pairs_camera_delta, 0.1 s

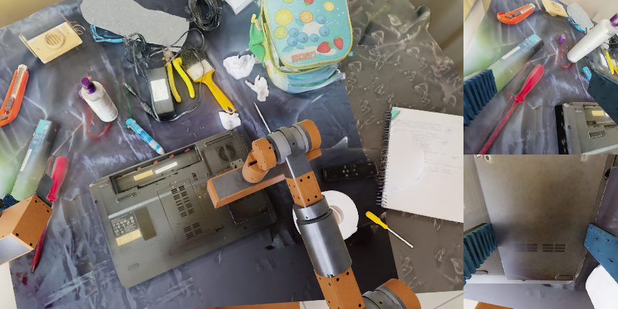R 24 83 756, -8 29 95, 91 -36 19, 85. L -401 74 648, -9 -58 81, 89 -42 -20, 88. Camera 800, 7 -28 -96

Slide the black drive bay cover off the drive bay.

R: position x=+0 y=-2 z=-2 rotation rx=+0.2 ry=-0.2 rz=+0.1 grip=-3 | L: position x=+0 y=+0 z=+0
